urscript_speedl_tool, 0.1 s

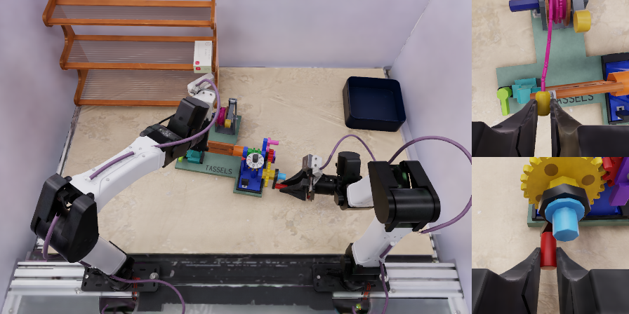R 153 921 409, -97 17 17, 18 1 98, 15. L -86 812 510, 21 70 69, 96 0 -29, 14. Camera 966, 1 88 48, 100 -1 0

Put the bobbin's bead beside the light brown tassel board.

speedl(in_tool([0.000, 0.000, 0.000, 0.00, 0.00, 0.00]), a=5) # right
rq_move(255) # right
speedl(in_tool([-0.004, -0.002, -0.004, 0.00, 0.00, 0.00]), a=5) # left
rq_move(255) # left
